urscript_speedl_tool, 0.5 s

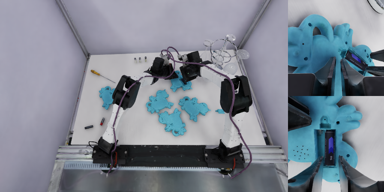R 215 876 605, -21 85 47, 91 0 41, 21. L 158 888 645, 78 45 43, 61 -66 -43, 7. Camera 934, -6 87 49, 100 6 0

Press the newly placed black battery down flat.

speedl(in_tool([-0.027, -0.002, 0.042, 0.00, -0.08, 0.00]), a=5) # right
rq_move(243) # right
speedl(in_tool([0.000, 0.000, 0.000, 0.00, 0.00, 0.00]), a=5) # left
rq_move(233) # left
